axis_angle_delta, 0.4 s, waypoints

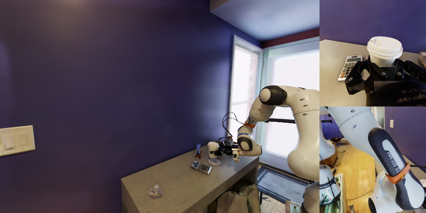R 557 -323 112, 95 8 -31, 9 -100 1, 74. Camera 135 740 636, 70 -71 -13, -71 -70 -1

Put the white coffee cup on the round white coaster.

position: 0.4 -2.5 -3.9; rotation: 0.27 0.09 -0.96 2.5; gripper: 7.4
